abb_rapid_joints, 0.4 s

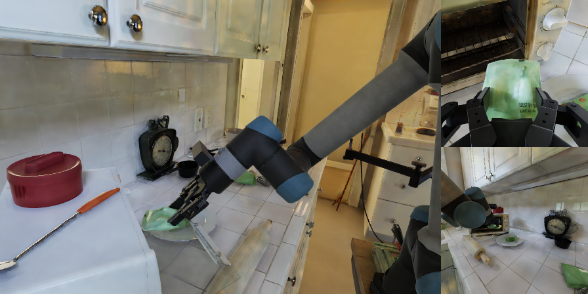R joints -209 -80 130 -178 -64 -25, 591 -52 122, 70 11 -71, 11 -99 -5, 58. Camera 511 505 469, -3 -95 -31, -100 1 6
MoveAbsJ [-209.0,-80.1,130.0,-178.1,-64.1,-25.4], vmax, fine, tool0;
g_MoveTo 57.8;

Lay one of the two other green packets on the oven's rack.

MoveAbsJ [-204.2,-82.0,134.8,-180.7,-51.3,-38.9], vmax, fine, tool0;
g_MoveTo 17.3;
